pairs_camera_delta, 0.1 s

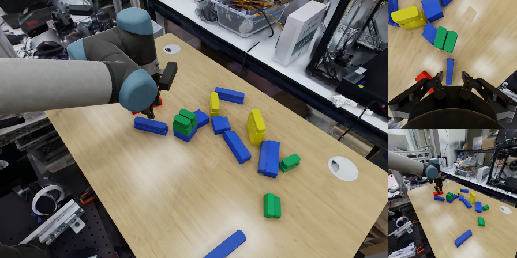R -131 -68 727, 1 61 79, -22 77 -59, 52. Camera 671, 0 -61 -79

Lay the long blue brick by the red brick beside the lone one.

position x=-28 y=-17 z=+11 rotation rx=-0.4 ry=+1.9 rz=+3.1 grip=+1
